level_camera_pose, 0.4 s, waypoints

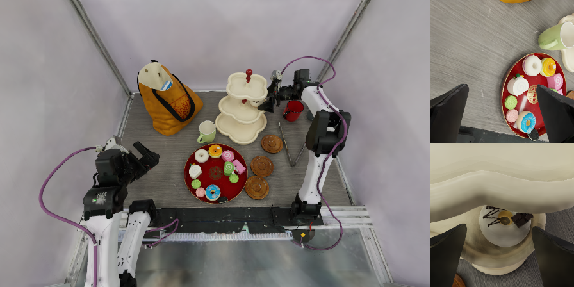R 210 685 629, -91 32 27, 29 2 96, 81. L -275 636 289, -1 60 80, 80 -47 37, 86. Camera 854, -2 87 50, 100 2 0
R552671407409532527529502596081 L431659322499560580580453537086

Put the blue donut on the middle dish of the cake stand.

R567662401410534529531500595082 L431659322499560580580453536086
